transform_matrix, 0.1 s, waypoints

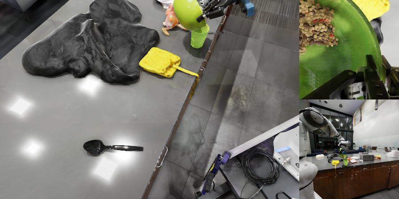R 569 143 244, 18 74 -65, -93 34 12, 6. Camera 36 618 746, 47 -21 -86, -43 -90 -1
matrix: -0.308 -0.934 0.182 0.569 -0.586 0.337 0.737 0.143 -0.749 0.120 -0.651 0.244; gripper: 0.006

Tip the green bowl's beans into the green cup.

matrix: -0.310 -0.934 0.178 0.569 -0.588 0.336 0.736 0.144 -0.747 0.123 -0.653 0.243; gripper: 0.001
